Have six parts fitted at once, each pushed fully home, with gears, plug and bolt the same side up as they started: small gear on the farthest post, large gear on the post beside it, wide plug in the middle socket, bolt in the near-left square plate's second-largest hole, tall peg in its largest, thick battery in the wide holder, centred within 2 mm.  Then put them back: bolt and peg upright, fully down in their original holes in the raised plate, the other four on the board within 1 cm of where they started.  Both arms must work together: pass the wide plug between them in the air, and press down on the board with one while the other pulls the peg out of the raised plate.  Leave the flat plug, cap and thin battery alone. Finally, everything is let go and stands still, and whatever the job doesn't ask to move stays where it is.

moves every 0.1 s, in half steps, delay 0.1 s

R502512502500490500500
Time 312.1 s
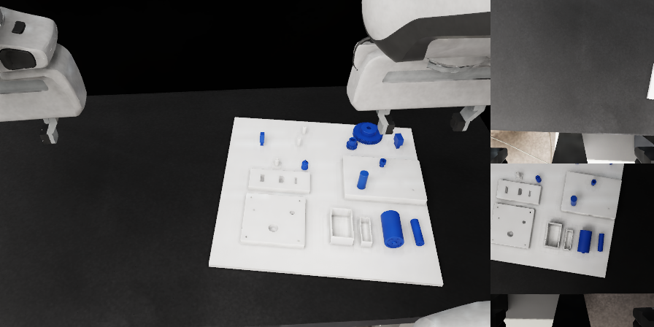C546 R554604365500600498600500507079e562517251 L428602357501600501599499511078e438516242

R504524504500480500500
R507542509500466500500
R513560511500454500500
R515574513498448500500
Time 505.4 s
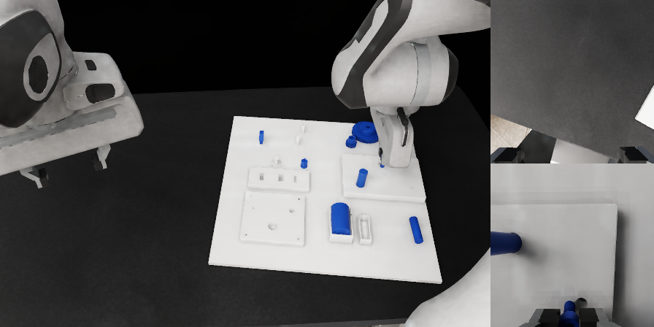C546 R566669417502598483505517598011e562535343 L443617358501600500591499541058e437513251

R500510506
R500510506
R500510506
R500510504
R500510504
R500510504
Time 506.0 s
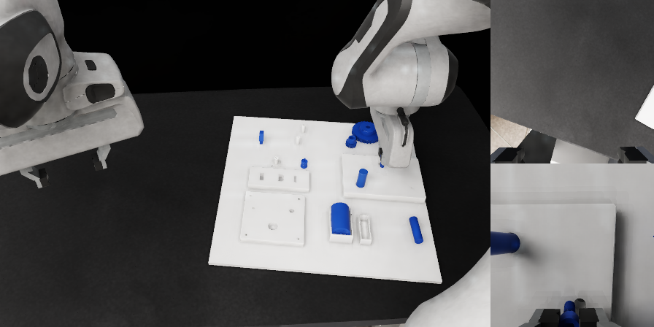C546 R566669417501599483505517598011e562535343 L443617358501600500591499541058e437513251

R498510504
R498510502
R498510500
R498510500
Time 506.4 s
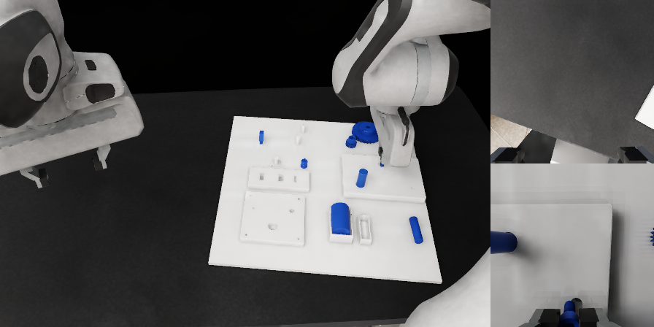C546 R566669418501599483504517599011e562535343 L443617358501600500591499541058e437513251

R498510502
R498510504
R498510506
R497512508
R499512508
R499510508
R500508506
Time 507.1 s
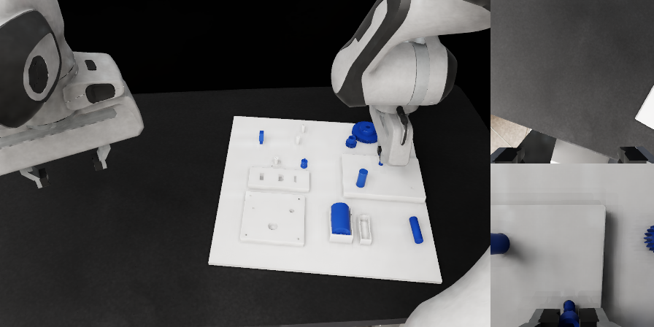C546 R566671419501599483504517598011e562536344 L443617358501600500591499541058e437513251

R499502510
R501500512
R501500516
R501502514502500500490
R501502514506500498490
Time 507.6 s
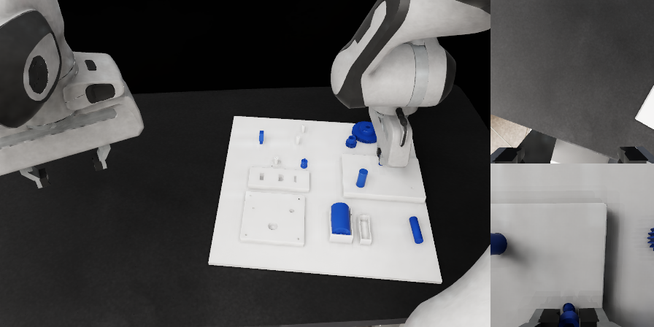C546 R566671419501598483504517598011e562537344 L443617358501600500591499541058e437513251

R501502512512500499490
R501504510518500499490
R501504508522500498490
R502504506524500498490
R502506504522500498490
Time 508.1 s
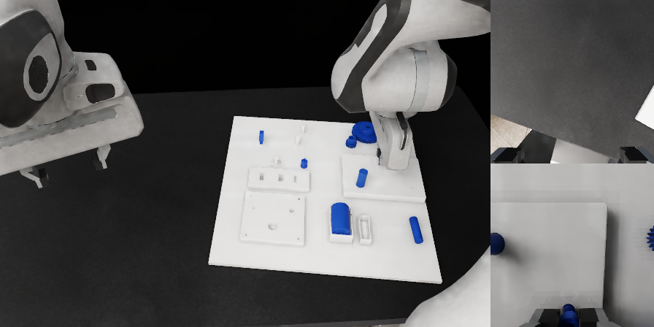C546 R566672419501599488504512599011e562536344 L443617358501600500591499541058e437513251

R502506504518500497490
R502506502514500499490
R502506502510500499490
R502504500508500499490
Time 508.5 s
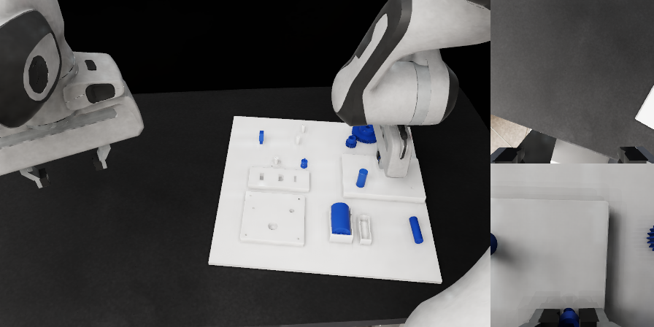C546 R566673418501600494504506600011e562536343 L443617358501600500591499541058e437513251

R500506498510500499490
R500508496510500499490
R500512494510500499490
R500510496506500498490
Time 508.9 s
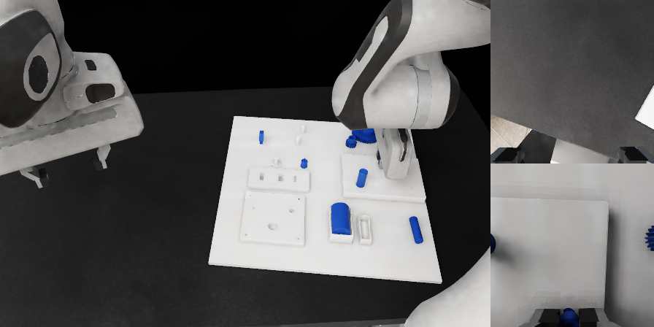C546 R566673418501600498505502600011e562535343 L443617358501600500591499541058e437513251

R500510496
R500510496
R500510496
R500510496
R500510496
R500510496
R500510496
R500502498
R502494500
R502494500502500498515
R502494500502500498515
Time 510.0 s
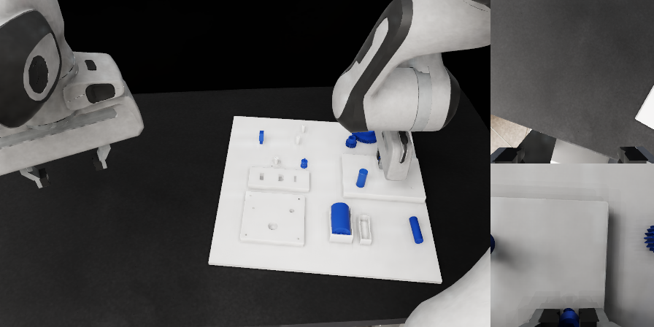C546 R566673418501600499505501600011e562535343 L443617358501600500591499541058e437513251

R502494500502500498515
R500496498
R500496496
R500496496
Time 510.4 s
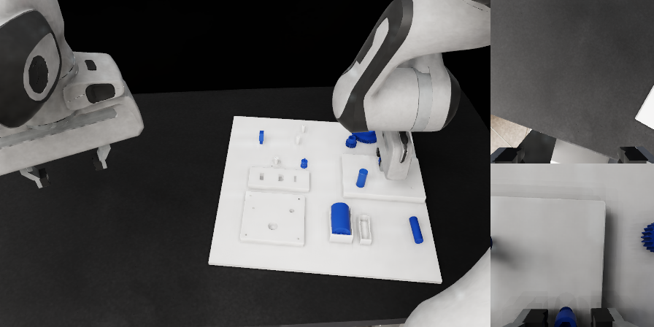C546 R566673419501600499505501600026e562535343 L443617358501600500591499541058e437513251

R500496496
R500478494
R499462490
R499434488
R497408486
R481410458
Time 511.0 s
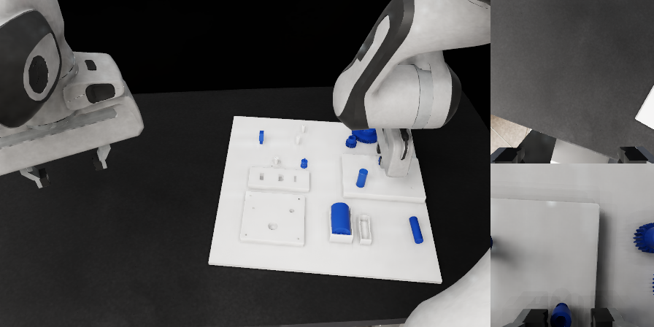C546 R566669420501600500504499600026e562533341 L443617358501600500591499541058e437513251

R463420431498504500500
R454442418
R445462404
R439474401498506500500
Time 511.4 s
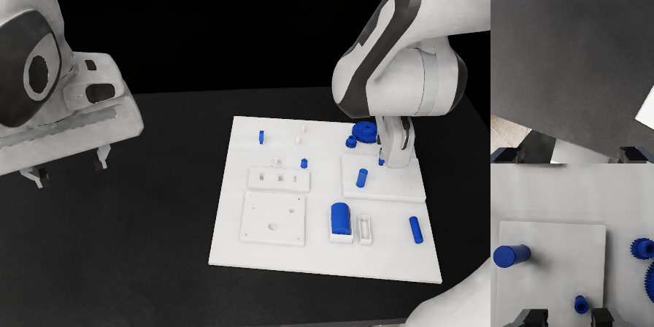C546 R562661413501600500505500600026e561527333 L443617358501600500591499541058e437513251

R437482401
R452482420
R452482420
R452480418502506498500
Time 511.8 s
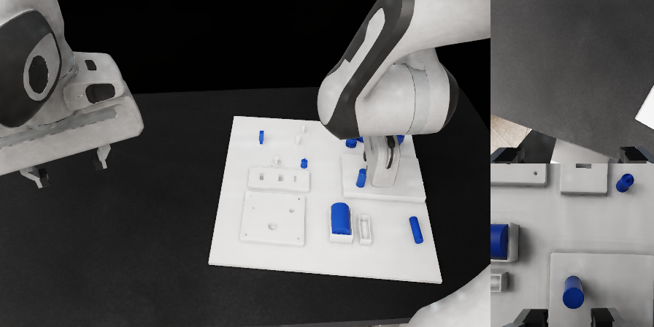C546 R554661402500600499506501600026e558523328 L443617358501600500591499541058e437513251

R447480412502506498500
R456480424
R454484420502504500500
R456488422
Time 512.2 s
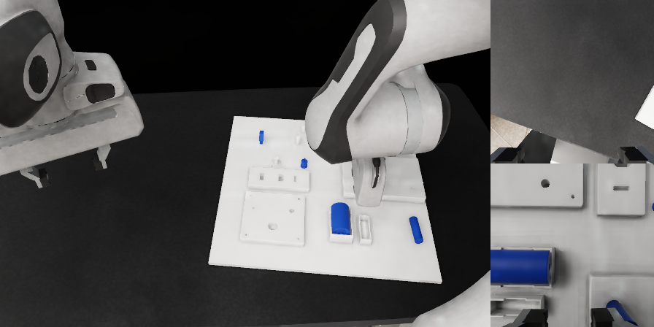C546 R546661392500600500508500600026e556520324 L443617358501600500591499541058e437513251

R463490433502506500500
R472506446502506498540
R481516462502504498540
R490518475500504498537
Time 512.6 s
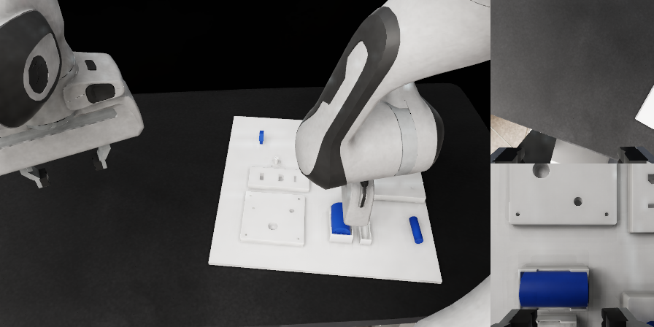C546 R541663384500600500509500600066e554519322 L443617358501600500591499541058e437513251

R497524484500502500516
R501528492500502500506
R500526494
R500528494
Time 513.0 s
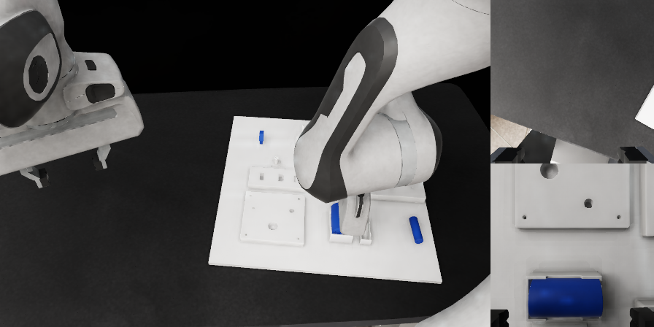C546 R541665383500600501509499600075e554520323 L443617358501600500591499541058e437513251

R502526496
R502520498
R502520500
R500520500
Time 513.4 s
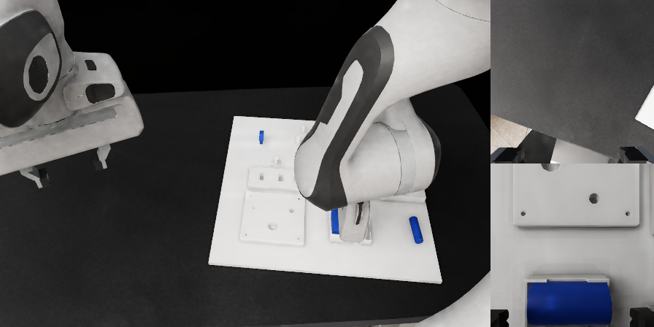C546 R541668382499600501509499600075e554521325 L443617358501600500591499541058e437513251

R500522502
R500522502
R500518504
R498514504
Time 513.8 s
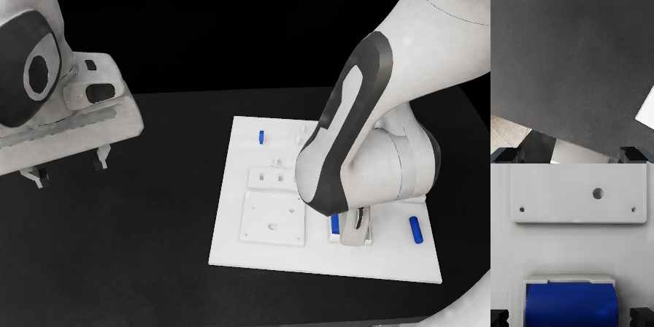C546 R541670382499600501509499600075e554522327 L443617358501600500591499541058e437513251

R498510506
R498508506
R498506506
R498506504
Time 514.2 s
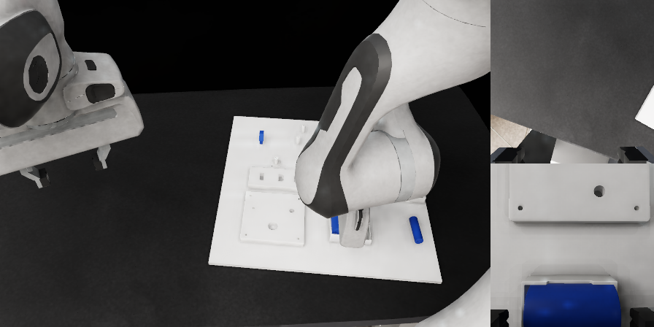C546 R541670382499600501509499600075e553523328 L443617358501600500591499541058e437513251

R498506504
R498506502
R500504502
hold
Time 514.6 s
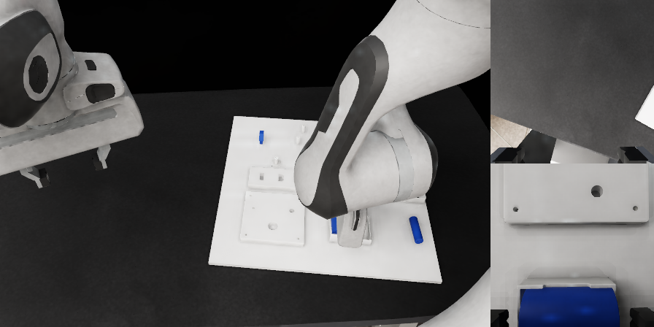C546 R541671383500600501510499600075e553523329 L443617358501600500591499541058e437513251

hold
hold
hold
R500498498500500500460
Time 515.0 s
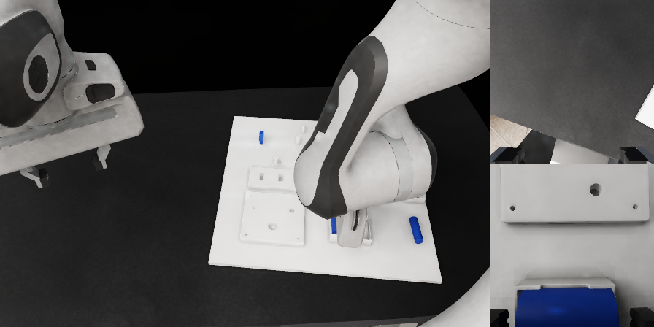C546 R541671383500600500510500599075e553524329 L443617358501600500591499541058e437513251

R500498498500500500460
R500498498500500500460
R500496500500500500460
R500496500500500500460
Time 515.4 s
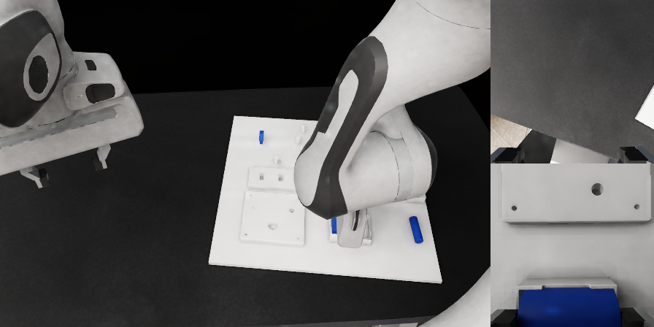C546 R541671383500600500510500599057e553524329 L443617358501600500591499541058e437513251

R500496500500500500460
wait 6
R500480498
R500464494
R502438494
R502416494
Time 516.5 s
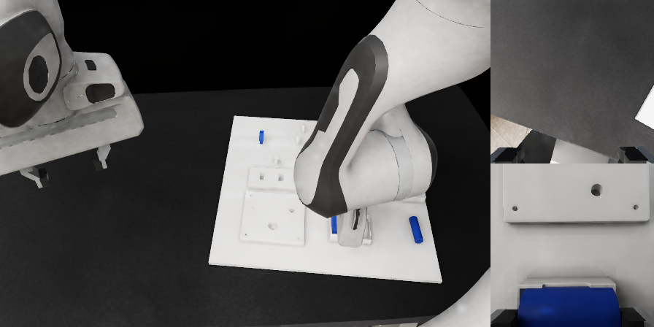C546 R541670383501600500510500600057e553522326 L443617358501600500591499541058e437513251

R529414488
R560422481
R566442475
R579470466500496502490
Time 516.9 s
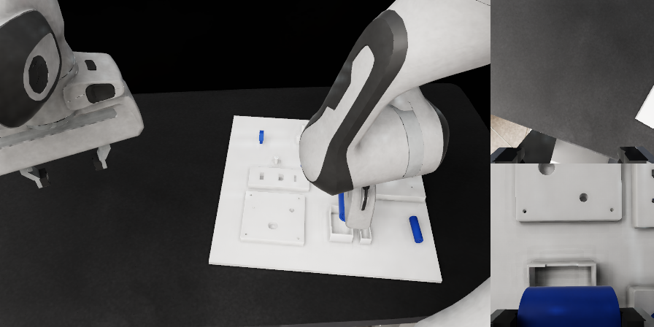C546 R548658383502600501511499599057e556517317 L443617358501600500591499541058e437513251

R583488462498494502490
R583500464498494504490
R570514471
R558526478
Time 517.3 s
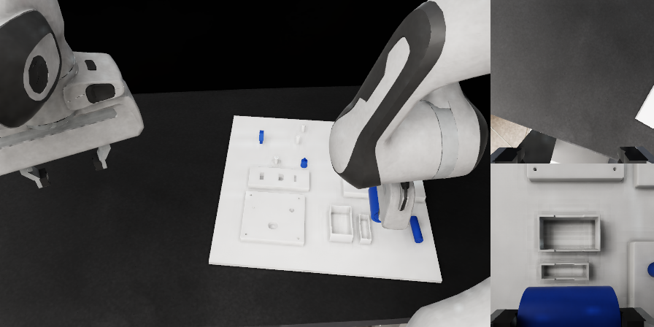C546 R558658380502600500509500600057e559516314 L443617358501600500591499541058e437513251

R533538485
R515550489
R505548492
R502546496
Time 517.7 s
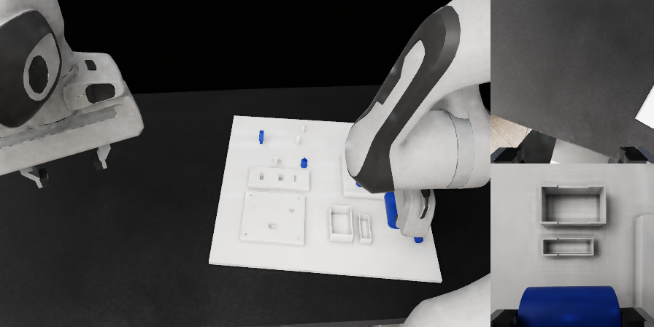C546 R562661379501600501509499600058e561517316 L443617358501600500591499541058e437513251

R504542498
R504536502
R506534504
R506534506
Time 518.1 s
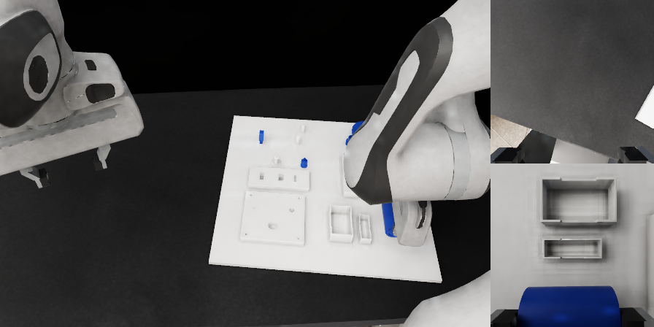C546 R562665378501600501509499600058e561518320 L443617358501600500591499541058e437513251

R506536506
R506536506
R506534504
R506532504
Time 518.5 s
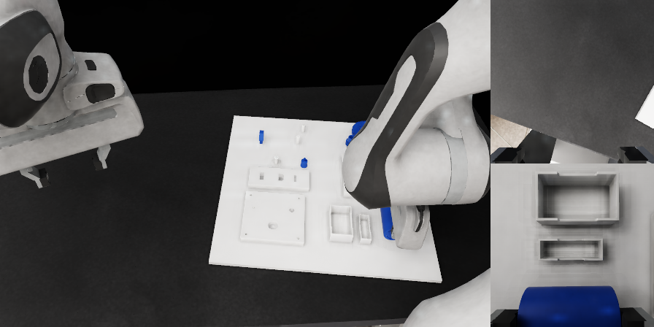C546 R562667379500600501509499600058e561520323 L443617358501600500591499541058e437513251

R506530504
R506528504
R506528502
R506526502
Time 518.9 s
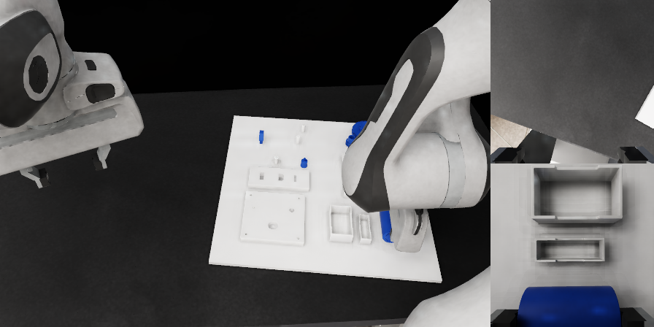C546 R562669379500600501509499600058e561521325 L443617358501600500591499541058e437513251

R506522502
R506520502
R506518502
R506516502
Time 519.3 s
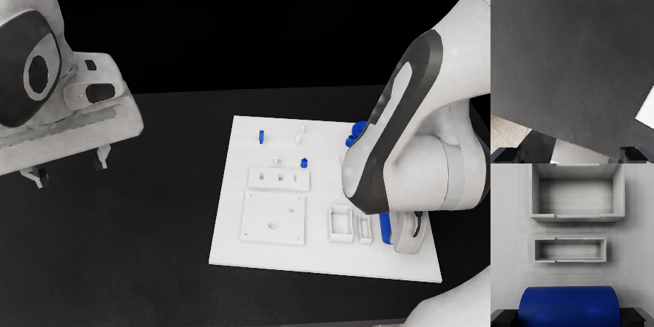C546 R562670379500600500509500600058e562522326 L443617358501600500591499541058e437513251

R506516502
R506514502
R504512502
R500508502
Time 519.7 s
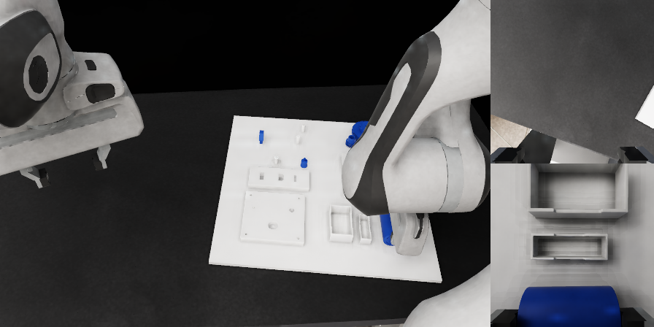C546 R563671379500600501508499600057e562522327 L443617358501600500591499541058e437513251

R500506502
R500506502
R500500500
R500494500
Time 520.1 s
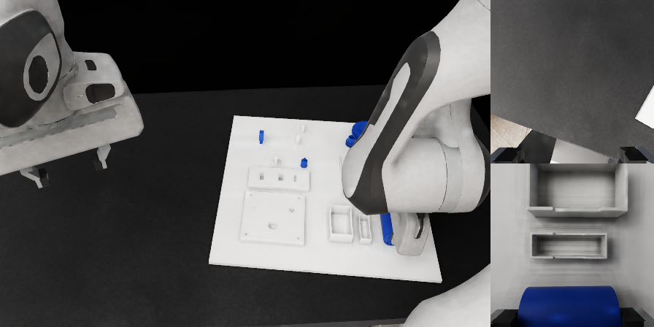C546 R563671379500600501508499600057e562523328 L443617358501600500591499541058e437513251

R500494498500500500518
R500494498500500500518
R500494498500500500518
R500494498
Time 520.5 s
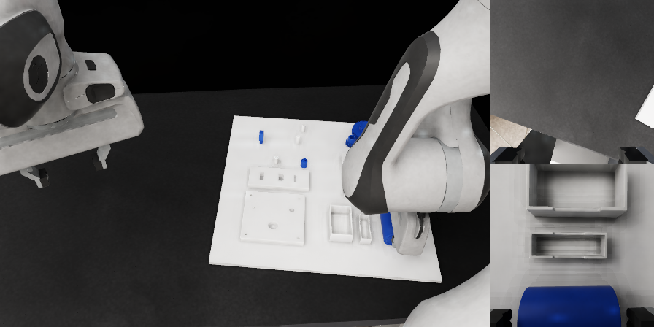C546 R563671379500600501508499600075e562522327 L443617358501600500591499541058e437513251

R500494498
R500494498
R500494498
R500480498
R500464498
R500440498
R498418496
R500390496
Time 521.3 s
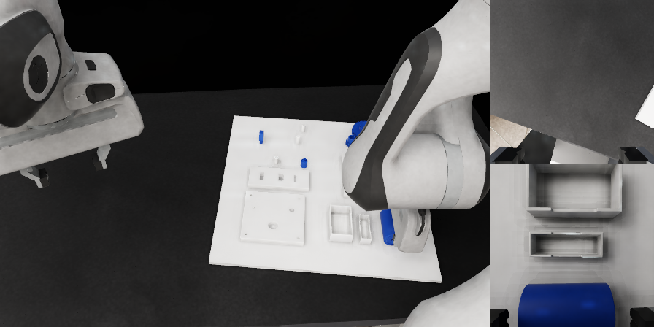C546 R563668380500600500508500600075e561520323 L443617358501600500591499541058e437513251

R500372494
R506358496
R512350497
R520348504
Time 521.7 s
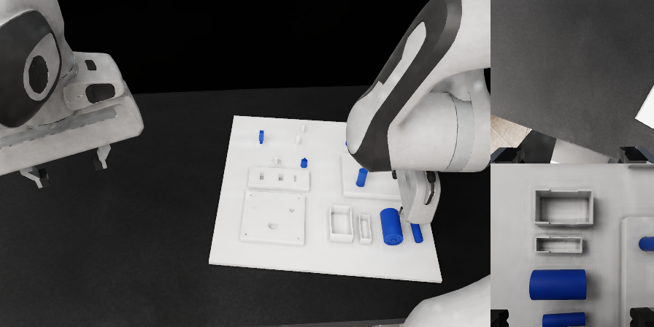C546 R564651383500600500508500600075e560514308 L443617358501600500591499541058e437513251

R527350510
R527368514
R527388512
R520430504
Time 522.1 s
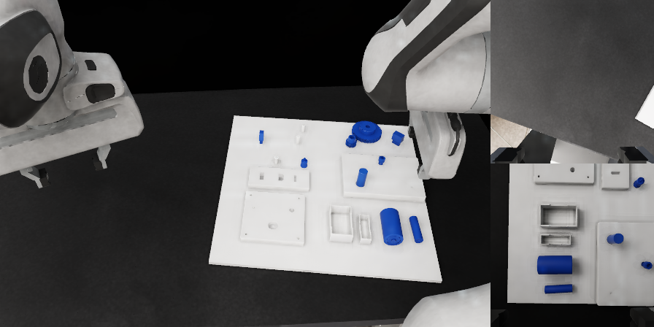C546 R567631386500600501507499600075e560510293 L443617358501600500591499541058e437513251

R512464495
R509488491
R507496488
R507496488
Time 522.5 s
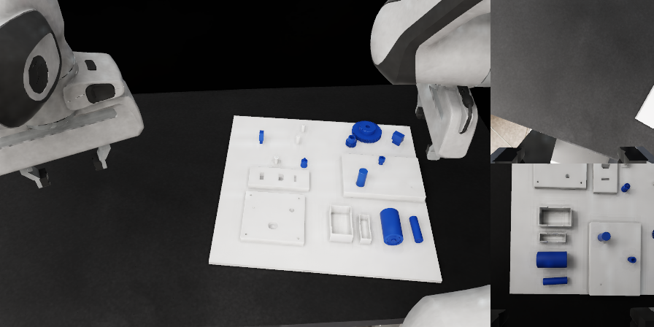C546 R568627387500600501507499600075e560510289 L443617358501600500591499541058e437513251

R505496490
R505494492
R502494494
R500494496
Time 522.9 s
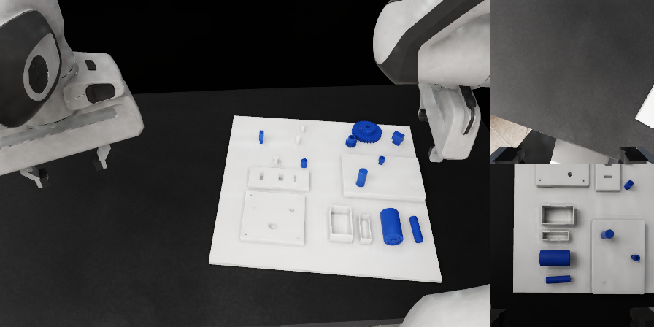C546 R569627386500600500508500600075e560510288 L443617358501600500591499541058e437513251

R498494496
R498496496
R498500496
R498502496
